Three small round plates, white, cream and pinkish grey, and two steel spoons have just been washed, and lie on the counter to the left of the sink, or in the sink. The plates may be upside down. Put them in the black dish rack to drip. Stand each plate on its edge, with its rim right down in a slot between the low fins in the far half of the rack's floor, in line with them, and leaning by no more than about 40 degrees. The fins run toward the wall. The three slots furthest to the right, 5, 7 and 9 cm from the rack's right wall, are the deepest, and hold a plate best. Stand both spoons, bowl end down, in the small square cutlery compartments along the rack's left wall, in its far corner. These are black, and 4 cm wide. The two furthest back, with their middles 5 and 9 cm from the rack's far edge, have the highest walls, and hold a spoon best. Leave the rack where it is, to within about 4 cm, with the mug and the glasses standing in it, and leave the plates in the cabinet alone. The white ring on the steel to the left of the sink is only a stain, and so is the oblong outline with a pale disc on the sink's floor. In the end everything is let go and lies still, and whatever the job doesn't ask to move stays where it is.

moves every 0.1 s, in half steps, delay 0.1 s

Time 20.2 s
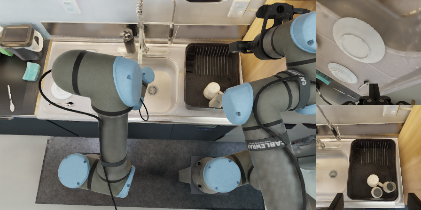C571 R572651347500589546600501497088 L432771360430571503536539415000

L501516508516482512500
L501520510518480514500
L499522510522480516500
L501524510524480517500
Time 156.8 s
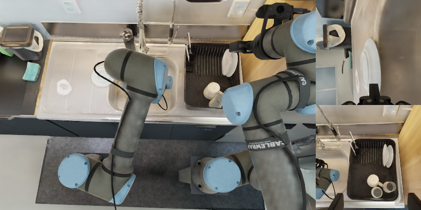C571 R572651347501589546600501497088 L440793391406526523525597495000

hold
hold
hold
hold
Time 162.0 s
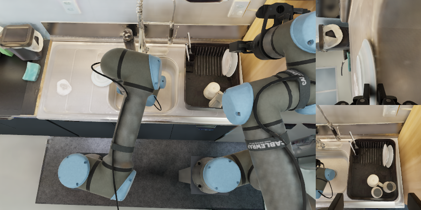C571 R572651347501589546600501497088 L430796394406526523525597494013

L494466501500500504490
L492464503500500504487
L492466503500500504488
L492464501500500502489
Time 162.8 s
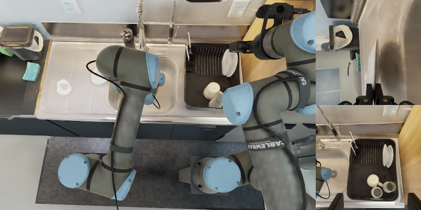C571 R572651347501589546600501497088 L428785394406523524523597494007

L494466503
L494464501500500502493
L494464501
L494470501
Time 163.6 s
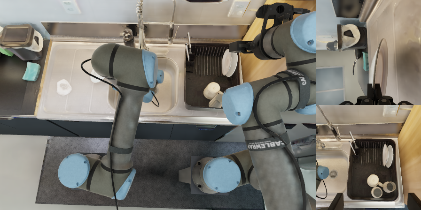C571 R572651347501589546600501497088 L426777394405522523521598495005

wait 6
L526494495498508500495
L588482480494522497495
L662468453489542493495
L703458430485554490495
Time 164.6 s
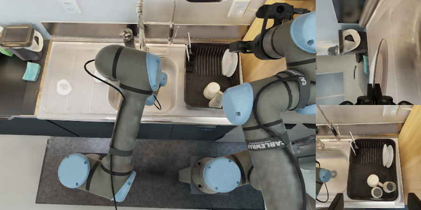C571 R572651347501589546600501497088 L436774392408523531521597491005

L690460419485556492495
L632470438489540495495
L561488469496520498495
L515498492
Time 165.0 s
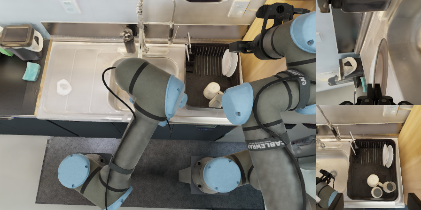C571 R572651347501589546600501497088 L466768380422530555521595477005

hold
hold
hold
L506500501498500498495
L523492507493506495495
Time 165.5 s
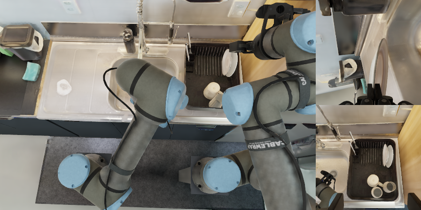C571 R572651347501589546600501497088 L467768379423531556521595476005

L548480515489512491495
L575466523484522488495
L600452527482528486495
L620438528480538486495
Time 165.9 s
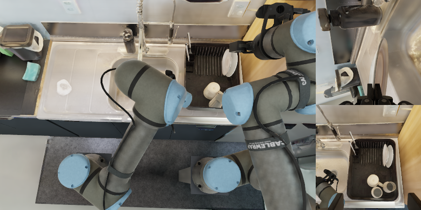C571 R572651347501589546600501497088 L476764382430539559523591467005

L638424526480544486495
L649412521480552486495
L655400514482556488495
L654392504489558491495
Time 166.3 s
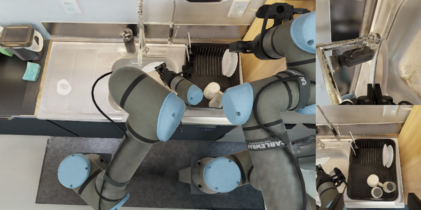C571 R572651347501589546600501497088 L501751386453553570518584449005

L647388497493556493495
L634392488497552494495
L611402487500546496495
L585420486502536498495
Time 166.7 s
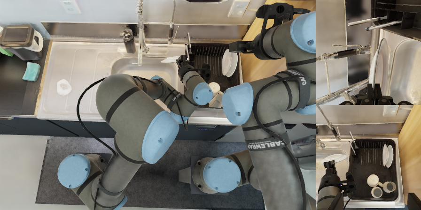C571 R572651347501589546600501497088 L527732385482559579502580441005

L551446490502522500495
L524472495502510500495
L506490501
L502494502
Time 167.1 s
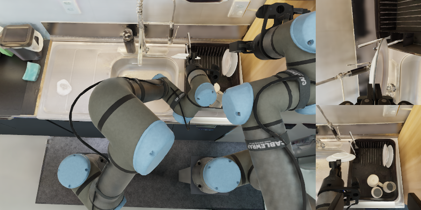C571 R572651347501589546600501497088 L536724383493558581494581441005

L502496502
L500496502
L500496502
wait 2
L504500502
L511504505496506504495
L523510509493514511495
L536520512490522517495
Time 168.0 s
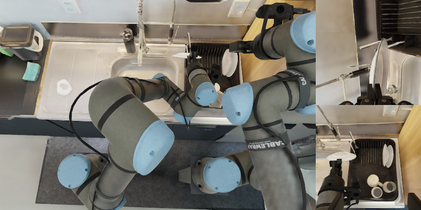C571 R572651347501589546600501497088 L537723384494559581492580441005

L546524517488528521495
L555530520487536526495
L563532523485542530495
L569534522485546530495
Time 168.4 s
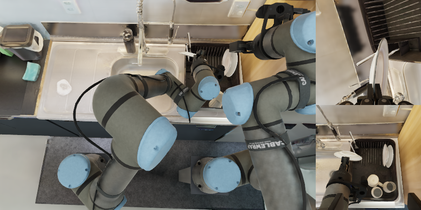C571 R572651347501589546600501497088 L546727387501564577469573439005

L573534522486550532495
L575534521488554532495
L577534521488558532495
L577532517490560531495
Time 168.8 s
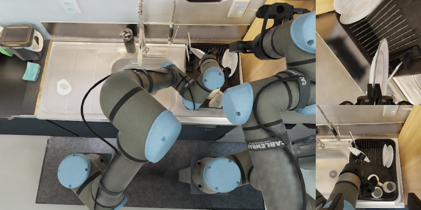C571 R572651347501589546600501497088 L560732391511571569437559450005

L576530515491560529495
L572528514495560527495
L568526512497558525495
L563522509499556522495
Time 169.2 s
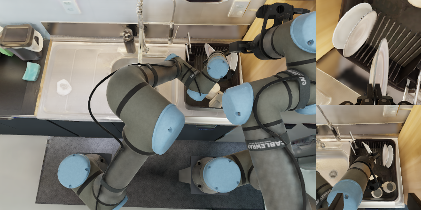C571 R572651347501589546600501497088 L574737394523577559413543477005

L559520507498550518495
L551516506500546516495
L543514505499540512495
L534512502501534510495
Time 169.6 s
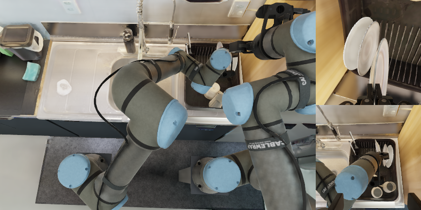C571 R572651347501589546600501497088 L585739396531581550406533506005

L525510503501524506495
L514508500500514504495
L504506502500506502495
L500506500
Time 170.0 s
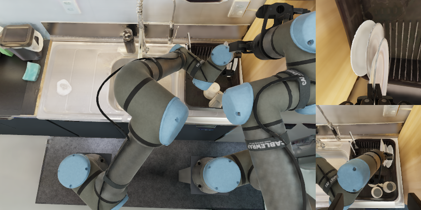C571 R572651347501589546600501497088 L589740396535582546407529520005

L500506500
L500506498
L500506498
L500504500
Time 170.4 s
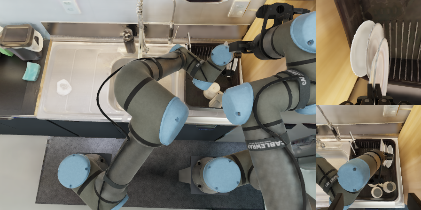C571 R572651347501589546600501497088 L589740396535582546407529521005

hold
hold
hold
hold
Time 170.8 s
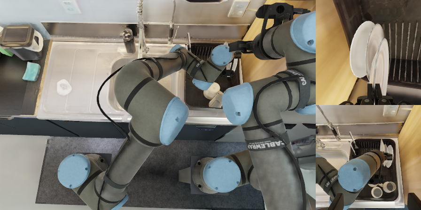C571 R572651347501589546600501497088 L589741396535582546406529521005

L502512498
L504522496
L504530496500500498495
L504530496
L504530496500502498495
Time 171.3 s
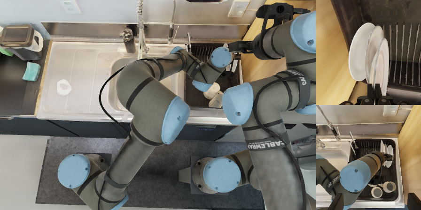C571 R572651347501589546600501497088 L589744396536581546407529521005

L502526496
L502520496
L500520496
L500518496
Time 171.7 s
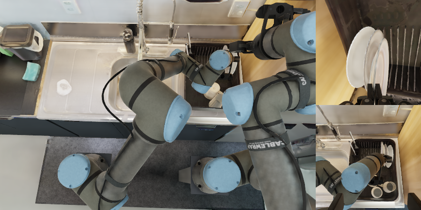C571 R572651347501589546600501497088 L590748395537581546407530521005

L500518496
L500516498
L500516498
L500514498
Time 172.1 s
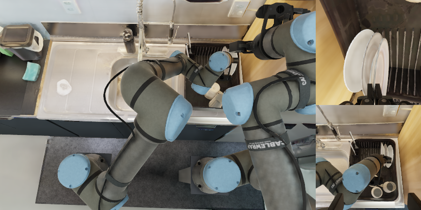C571 R572651347501589546600501497088 L590751395537581546407530521005

L502512498500500498495
L500512498
L500510498
L498510498
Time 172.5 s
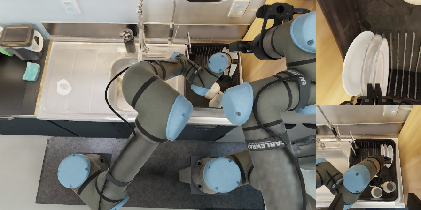C571 R572651347501589546600501497088 L590753395537581546407531521005

L498510500
L498508500
L500508500
L500506500
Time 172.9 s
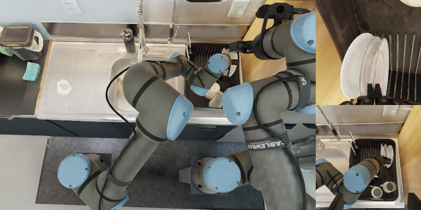C571 R572651347501589546600501497088 L590754395537581546407531521005

L500508500
L500506500
L500506500
L500506500
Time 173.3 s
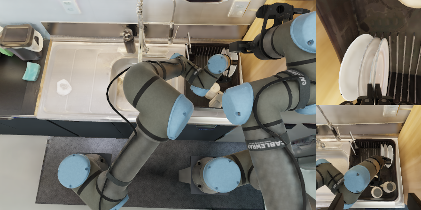C571 R572651347501589546600501497088 L590755395537581545407531521005

L500506500
L500506500
L500506500
hold
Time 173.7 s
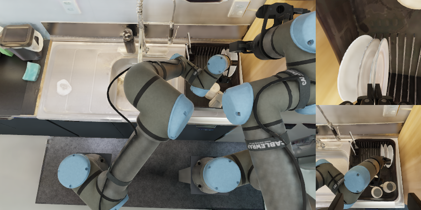C571 R572651347501589546600501497088 L590756395537581545407531521005

hold
hold
hold
hold
L500500500500500500519
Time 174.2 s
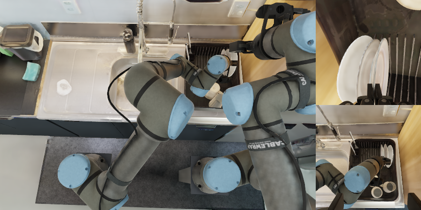C571 R572651347501589546600501497088 L590757395537581545407531521005

L500500500500500500519
L500500500500500500519
L500500500500500500509
hold
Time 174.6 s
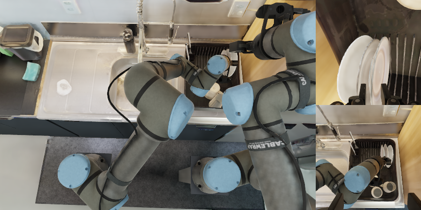C571 R572651347501589546600501497088 L590757395537581546407531521023

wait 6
L500500498
L500498498
L493488493
L490480487
L488472485
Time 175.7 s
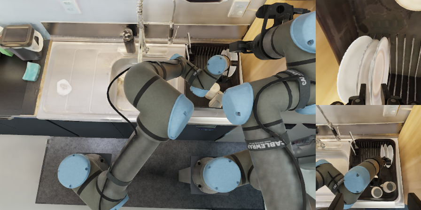C571 R572651347501589546600501497088 L589756394537581545407531521023

L488470485
L488470483
L488470483
L493480489
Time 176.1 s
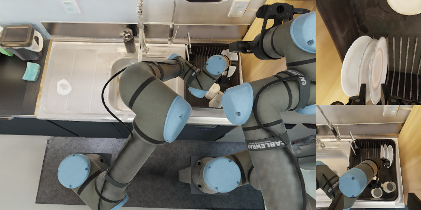C571 R572651347501589546600501497088 L587751392537581545407531521023

L495488495
L500496498
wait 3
L491492493
L467480478
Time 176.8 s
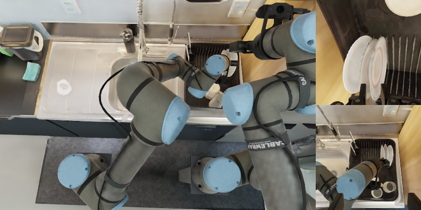C571 R572651347501589546600501497088 L586749391537581545407531521023

L435462457
L406446436
L388442420
L383446409
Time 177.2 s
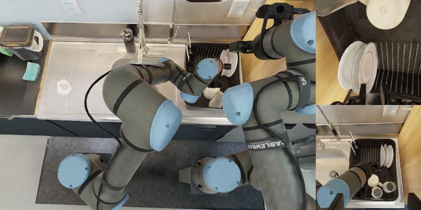C571 R572651347501589546600501497088 L574742381537581545407531521023

L389454410
L408466422
L440480451
L473492479
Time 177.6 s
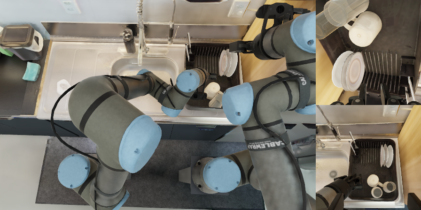C571 R572651347501589546600501497088 L555735366537581545407531521023

L494498497
hold
hold
hold
